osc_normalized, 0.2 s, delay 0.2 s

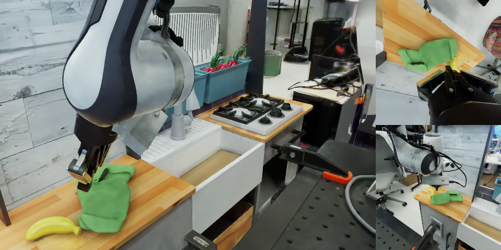R 662 87 89, 27 16 -95, -51 86 0, 1. Camera 194 333 437, 59 -69 -42, -76 -65 0

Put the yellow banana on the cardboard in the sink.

[0.007, 0.050, 0.025, 0.005, -0.002, 0.112, 0.04]
